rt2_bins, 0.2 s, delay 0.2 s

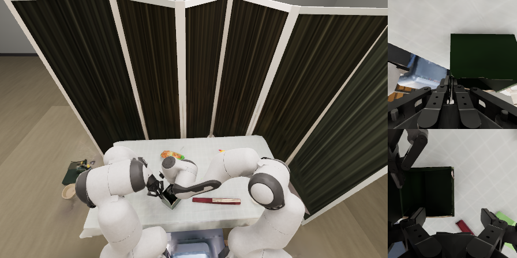R 353 119 142, 9 -8 -99, 80 -59 12, 85. L 307 218 95, -50 -60 -62, 79 -61 -5, 4. Camera -107 33 1150, 70 0 -72, 2 -100 3

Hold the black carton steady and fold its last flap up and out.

0 127 129 114 128 128 128 0 128 128 128 128 128 128 254
